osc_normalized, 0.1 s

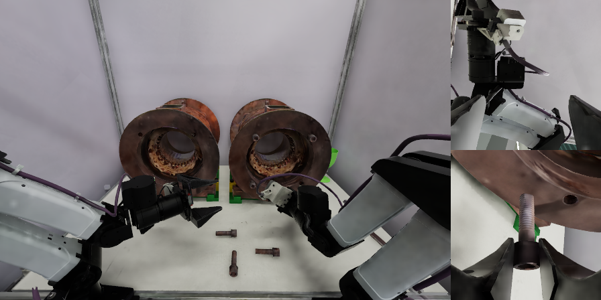R 323 -247 92, 98 8 -21, 22 -48 85, 21. L 179 26 196, 64 -77 -3, 23 16 96, 73. Camera -238 -42 500, 93 8 -37, 9 -100 0

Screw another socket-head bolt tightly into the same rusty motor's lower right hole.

[0.024, -0.005, -0.001, -0.014, -0.003, -0.007, 1.00, 0.000, 0.000, 0.000, 0.001, -0.002, -0.004, -0.67]
